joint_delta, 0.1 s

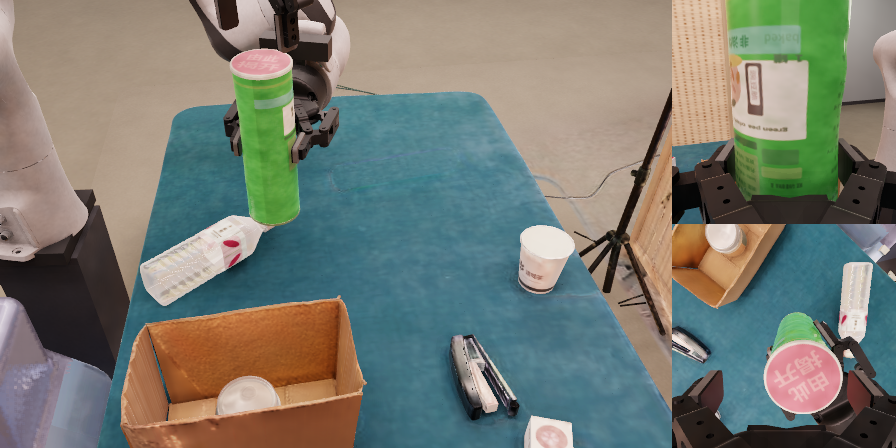R joints -1 -14 34 -115 7 103 121, 406 43 419, 3 -1 -100, -69 72 -3, 85. L joints 17 15 -9 -134 -69 81 105, 405 58 273, -24 -97 -1, -97 24 0, 63. Camera 466 -561 660, 2 77 -63, 100 -4 -1

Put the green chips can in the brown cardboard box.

R501527513532502482535501 L499509501505500500503461
